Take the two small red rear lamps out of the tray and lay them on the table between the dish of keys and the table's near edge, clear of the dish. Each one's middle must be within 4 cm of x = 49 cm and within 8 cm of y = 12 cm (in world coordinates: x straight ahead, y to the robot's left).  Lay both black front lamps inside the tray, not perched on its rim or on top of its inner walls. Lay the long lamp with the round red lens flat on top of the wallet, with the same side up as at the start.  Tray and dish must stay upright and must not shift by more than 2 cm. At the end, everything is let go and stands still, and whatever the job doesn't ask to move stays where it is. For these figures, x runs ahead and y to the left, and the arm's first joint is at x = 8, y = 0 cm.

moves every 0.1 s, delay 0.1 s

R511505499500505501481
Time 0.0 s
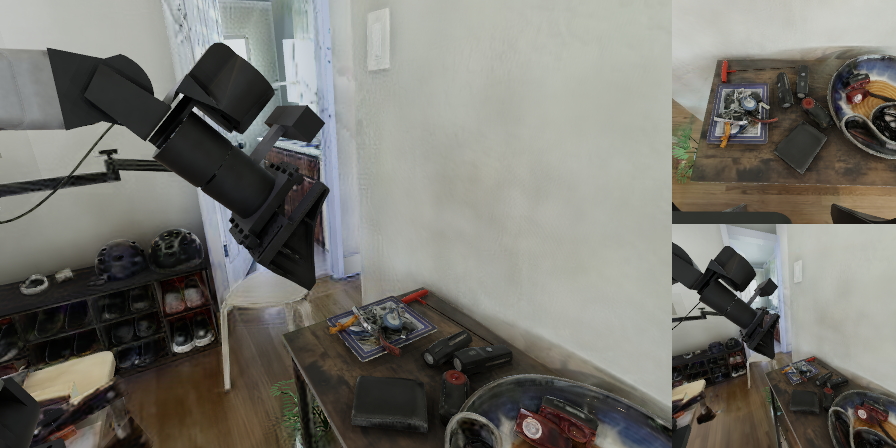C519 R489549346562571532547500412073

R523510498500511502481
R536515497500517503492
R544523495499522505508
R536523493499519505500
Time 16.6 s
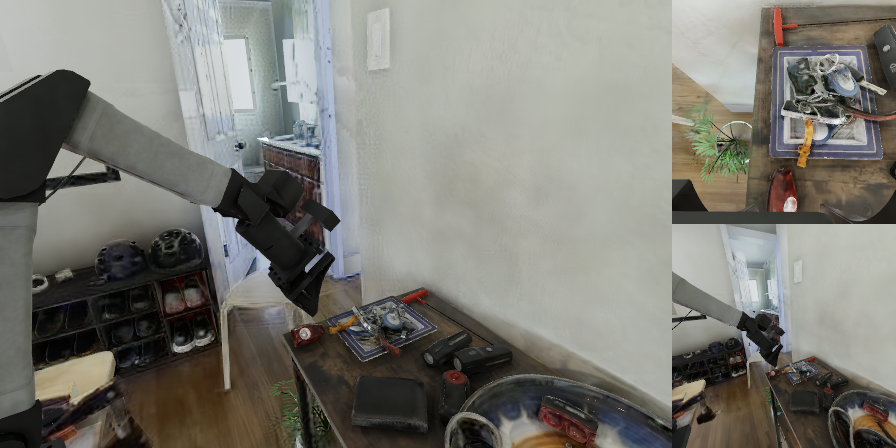C519 R486588389552581529546502411054

R534487467500521499500
R537486472502520497500
R541488473502520496500
R541493472501520497500
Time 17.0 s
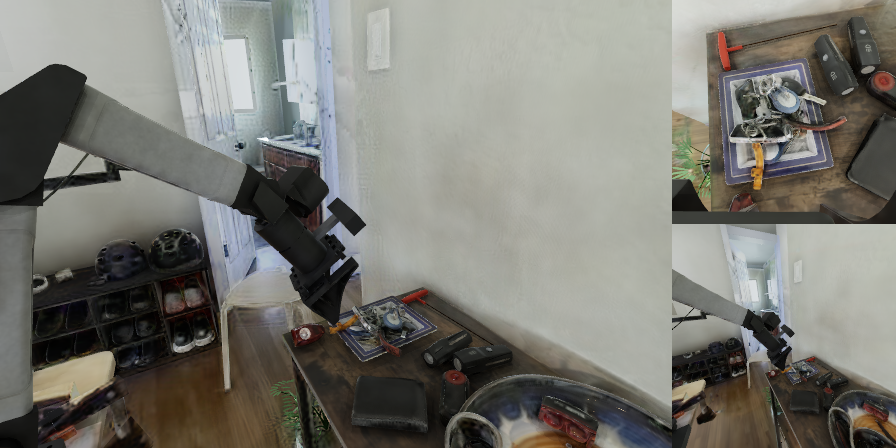C519 R497586379557580520529503404054

R541496474501520497500
R541496474501520497500
R541495473502521496500
R541494474502520496500
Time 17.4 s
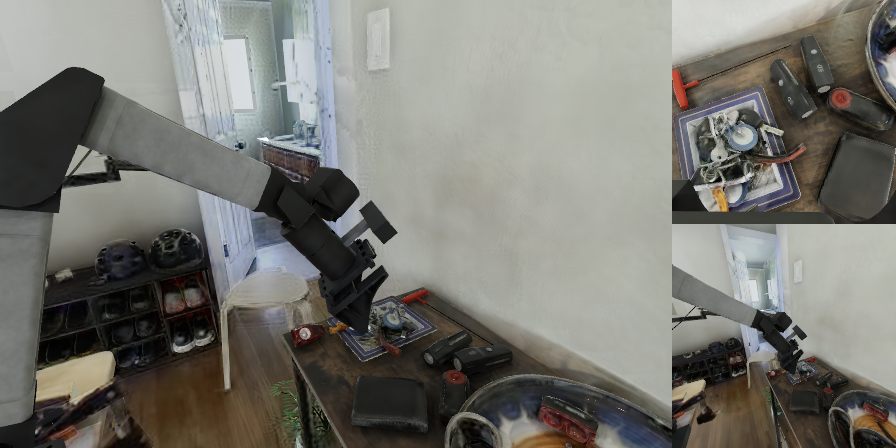C519 R510586372561579511513504401054

R542493473502521496500
R543493473501521495500
R541494473501520496500
R539495472500520496500
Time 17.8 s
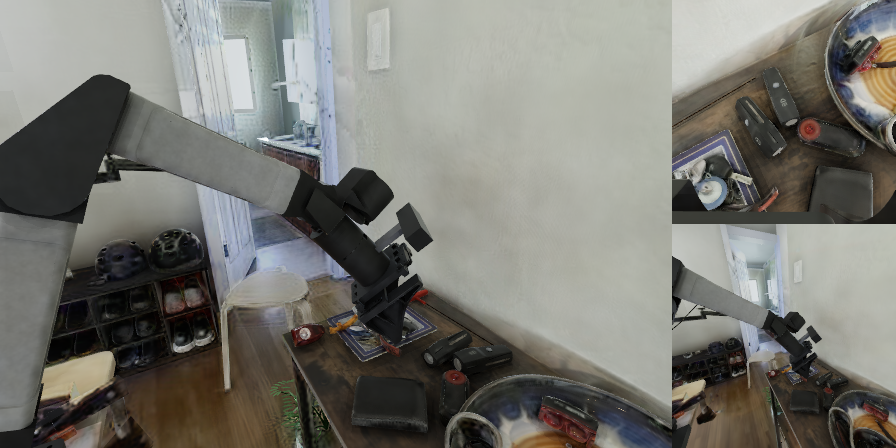C519 R523585365565576502497506400054

R539496471500521497500
R537497470500521498500
R536498469499521498500
R535498467499521498500
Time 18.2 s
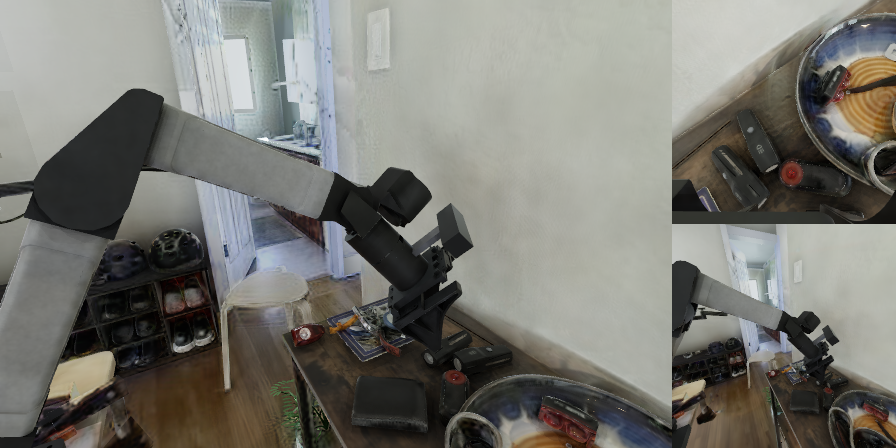C519 R537584359568573493481509402054

R533499467499521498500
R533500467499522499500
R531501468498521499500
R527502470498520499500
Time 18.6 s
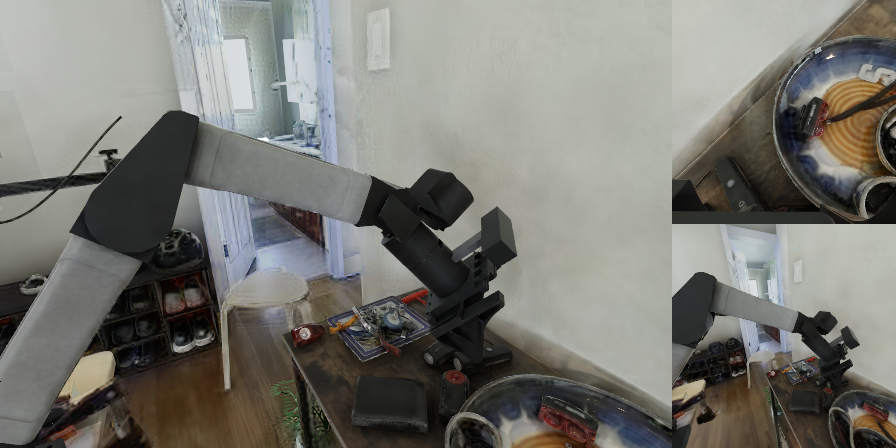C519 R550584351569570482465511407054

R516503474498516501500
R511506477498515501500
R508508481498514501500
R507509483498513501500
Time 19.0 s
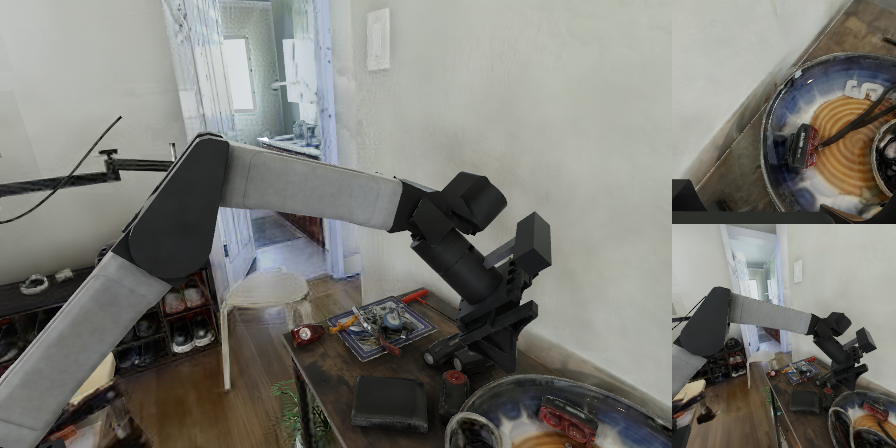C519 R558584346568569474454512412054

R506510484498512501500
R504508484498511501500
R504506484498511500500
R504504484498510500500
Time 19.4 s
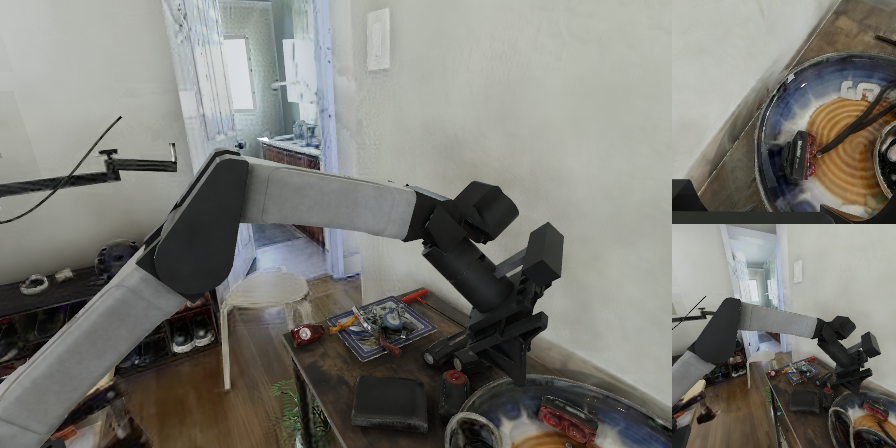C519 R561587345566569469449512415054

R504504485498510500500
R504504485498510500500
R501504486498509500500
R498503487498507501500
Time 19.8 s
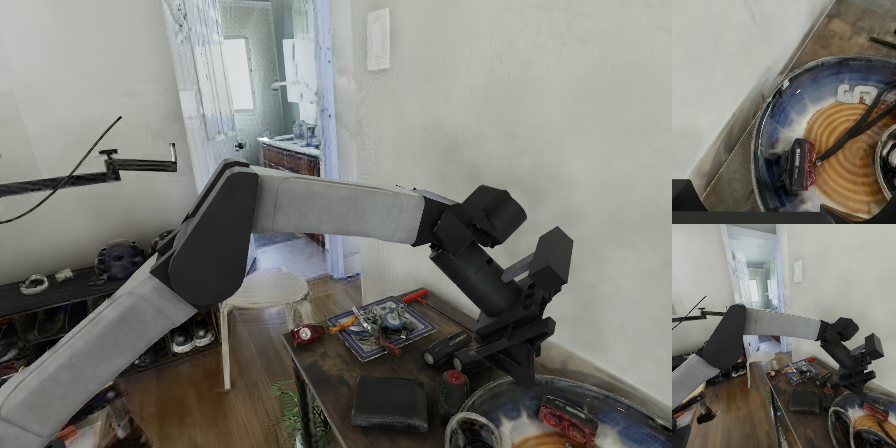C519 R563588343566568466445513418054

R497502489498506501500
R497502489498506501500
R497502489498506501500
R497502490498506501500
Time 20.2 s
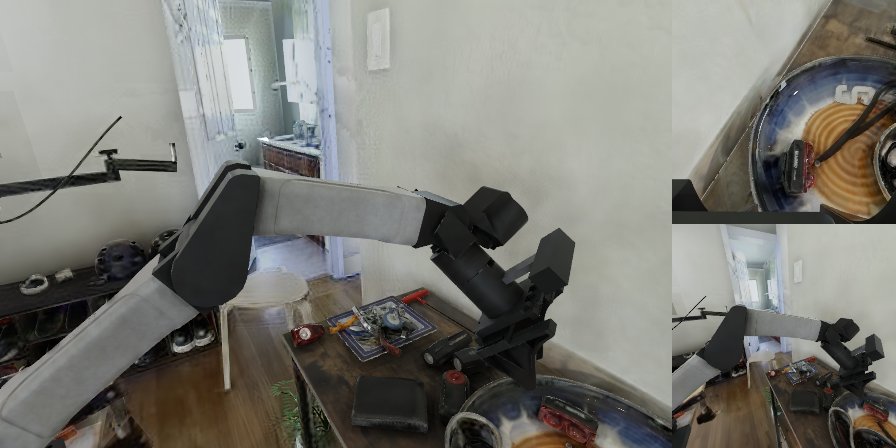C519 R563588343565567465444512418054

R498502491498504501500
R499501494499503501500
R499500497
hold
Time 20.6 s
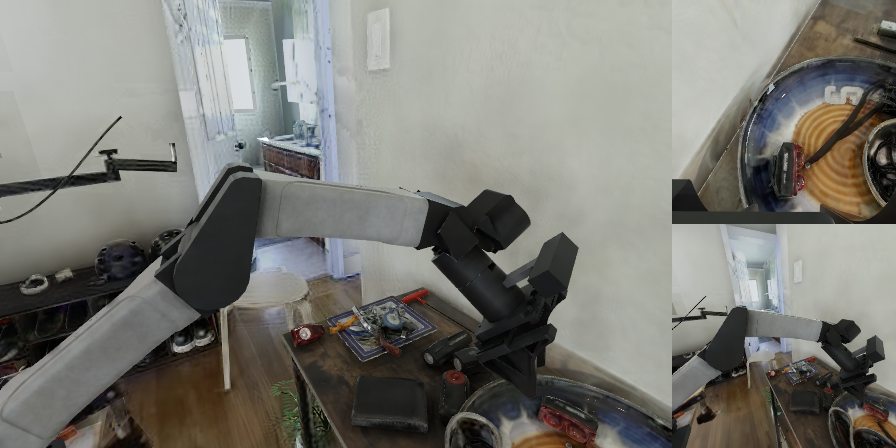C519 R563589340563567461440510421054

hold
hold
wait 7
R508509498500501499500
R513517495501502498500
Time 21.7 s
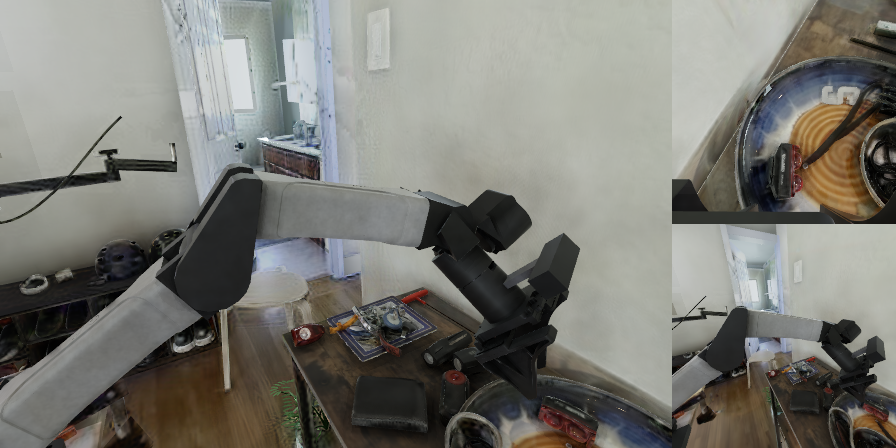C519 R563589340562568461439510421054

R513519494
R513521491
R515516491
R517510493501501496500
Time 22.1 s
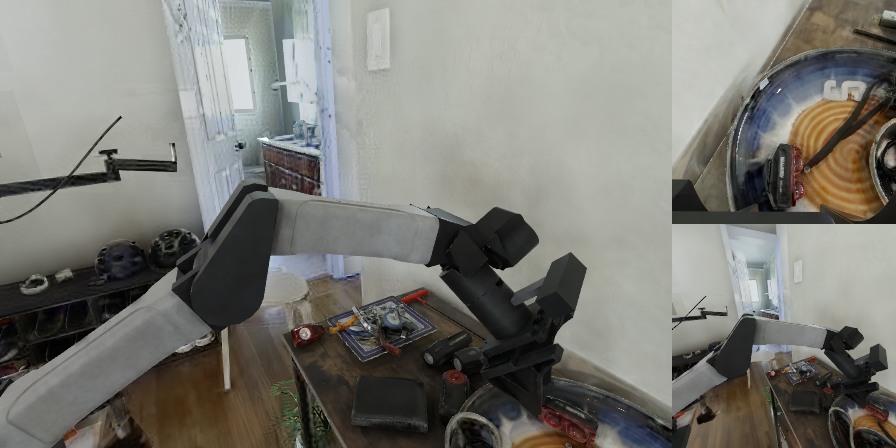C519 R565595339561568460438509422054

R513504496501500496500
R513503498501500496500
R513503499501499496500
R513504498501499497500
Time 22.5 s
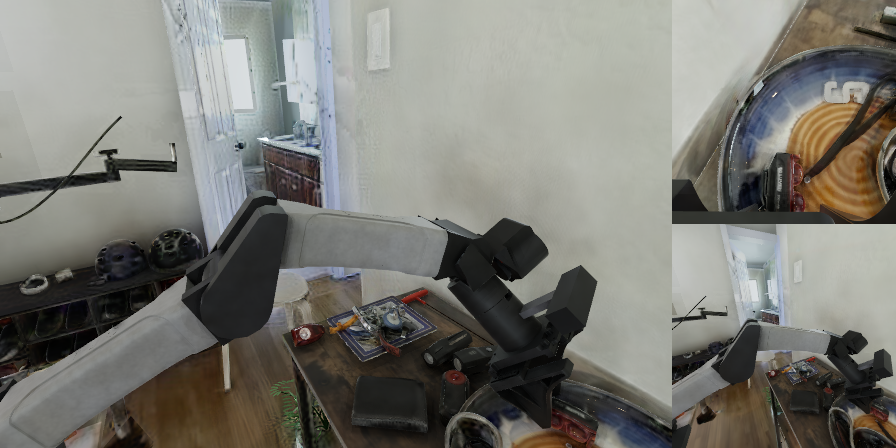C519 R567598337561568459437510423054

R511507496
R511507495
R510508495
R508506497
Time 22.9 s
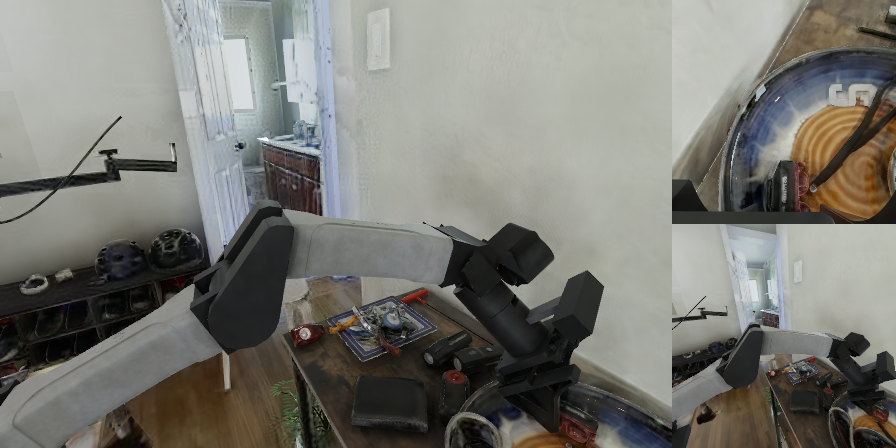C519 R570600337562567459437511423054

R506503499
R503502500
R503501500
R503502500
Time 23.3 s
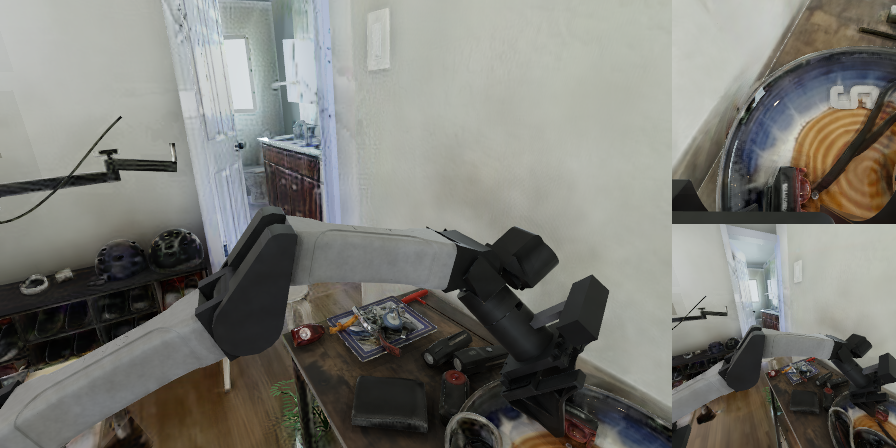C519 R571600336562567459437512424054

R503502500
R503501500
R503502500
R502501500
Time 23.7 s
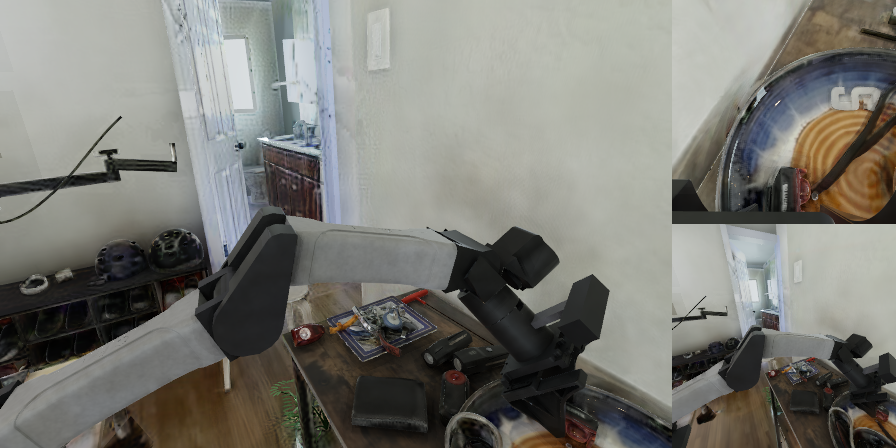C519 R571600336562567459438511423054

R501502501
R500503501
R498503501
R498503500
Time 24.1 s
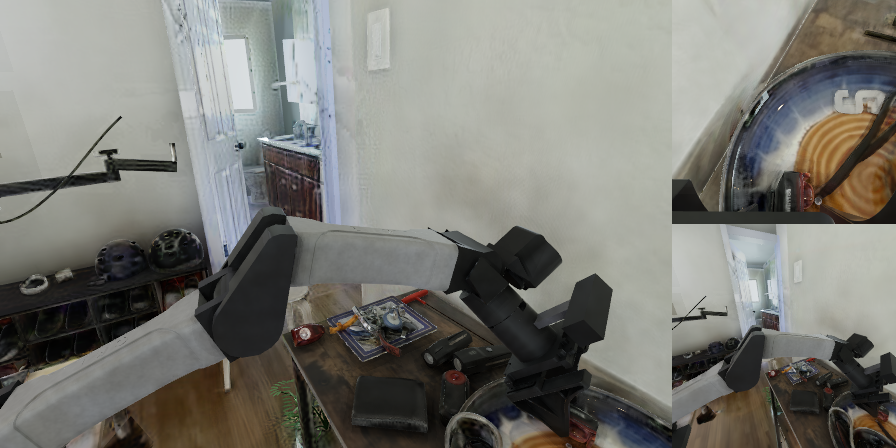C519 R572600336563566460438512422054

R498503500
R498503500500500501460
R498503500500500501460
R498503500500500501460
R498503500500500501462
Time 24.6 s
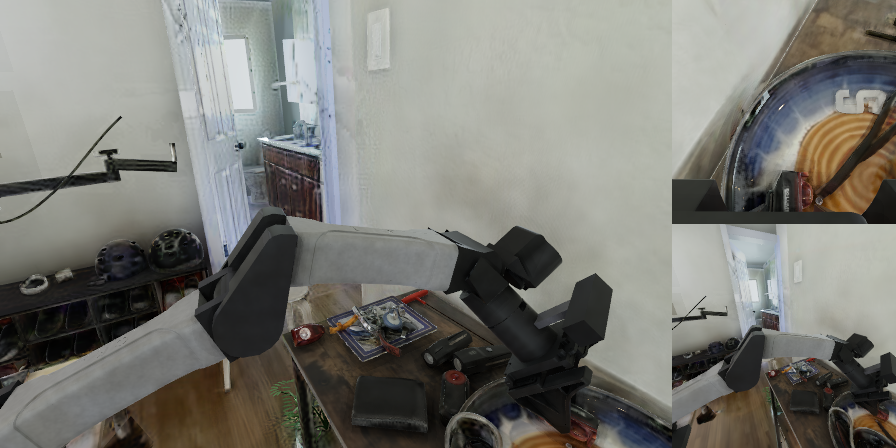C519 R572600336564566460438513422039

R498503500500500501462
R498503500500500501462
R496486500499499500490
R494469501499498500490
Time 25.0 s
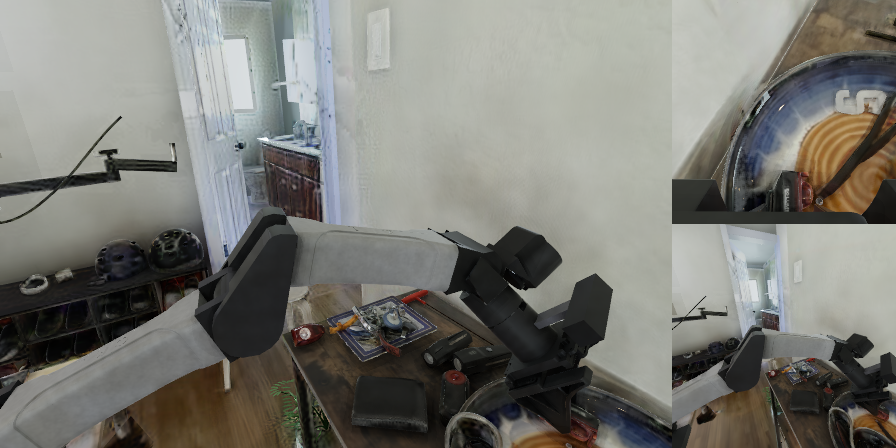C519 R572600336564566460438513422039

R491447502498496500490
R488426503497494499490
R490427502498495498490
R498427502500496494490
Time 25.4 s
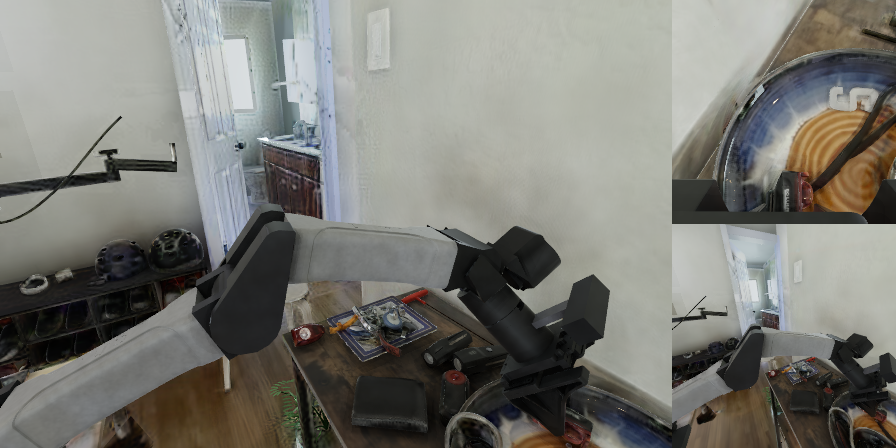C519 R569599335561569460440507420039

R491418508501492491490
R491426509501493491490
R481419514501489490490
R495426516502491487490
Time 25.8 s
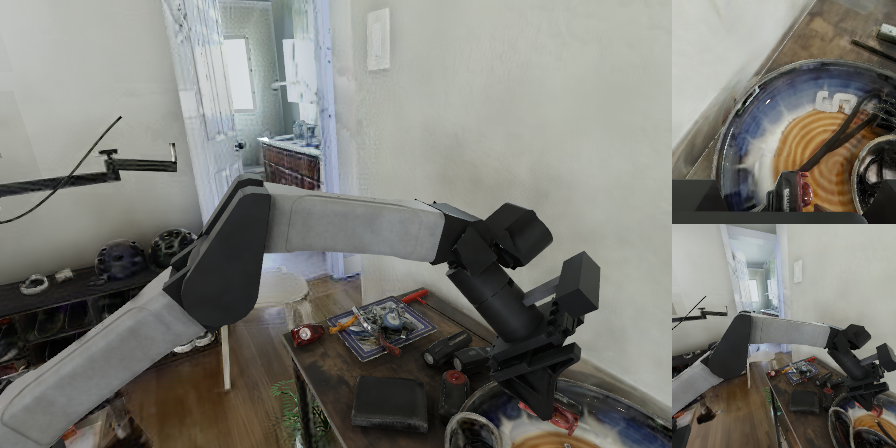C519 R563591334561570462444503417039

R485442521502488489490
R481453524503486488490
R471463525502484491490
R472462528503483489490
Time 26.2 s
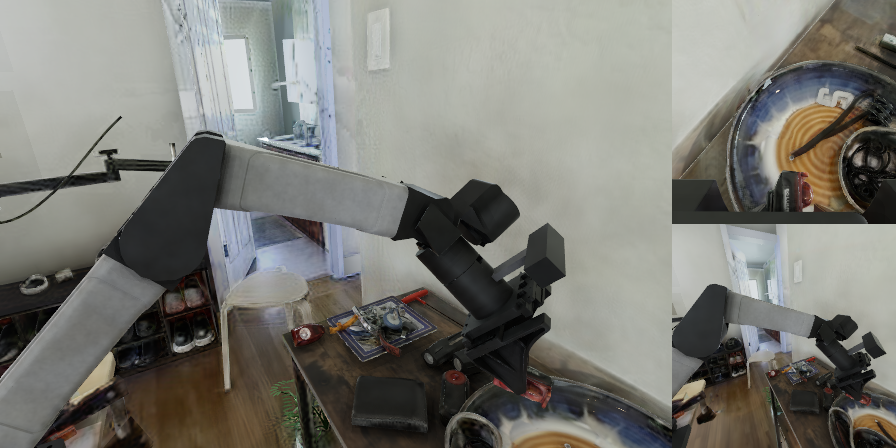C519 R554586338564570468453503412039

R478458530504483486490
R479456530505483485490
R479457530505483485490
R479460530505483486490
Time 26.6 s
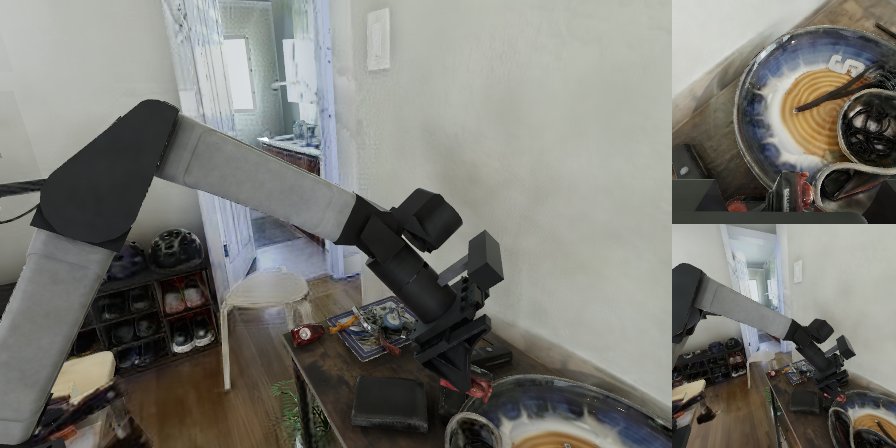C519 R539588343567571479468502405039

R477463530505483487490
R476465530504483488490
R475467529504483488490
R475468529505483488490
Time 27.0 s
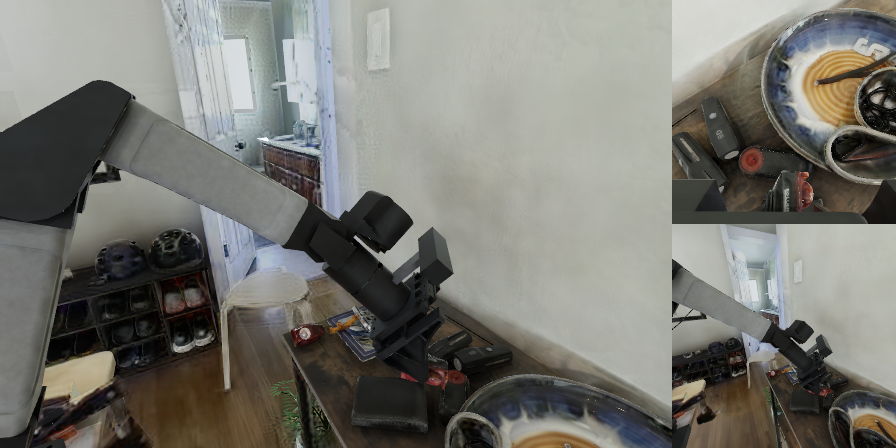C519 R527589349570571491485503401039

R474469529505484489490
R474469529505484489490
R474470529505484489490
R473472529505483489490
